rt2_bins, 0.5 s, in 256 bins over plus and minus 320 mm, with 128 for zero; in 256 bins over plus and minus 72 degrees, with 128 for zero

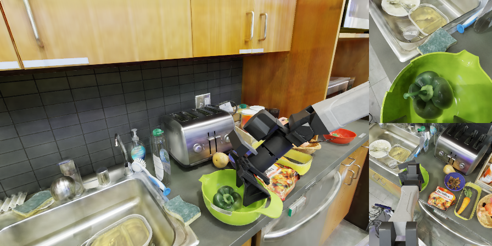R 353 264 88, 38 55 -74, 82 -57 0, 73. Camera 79 613 469, 80 -49 -34, -54 -84 -7

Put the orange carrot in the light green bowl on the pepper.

0 126 127 137 129 128 128 0
